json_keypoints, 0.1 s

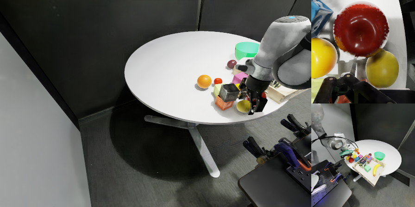R 400 32 27, 0 0 -100, -91 41 0, 88. Camera 151 536 529, 65 -25 -71, -43 -90 -8
{"arm": {"points": [399.7, 31.2, 147.3, 448.9, 9.3, 27.3, 350.6, 54.1, 27.4]}}

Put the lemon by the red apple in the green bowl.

{"arm": {"points": [402.2, 30.7, 147.1, 451.5, 8.7, 27.2, 353.2, 53.5, 27.1]}}
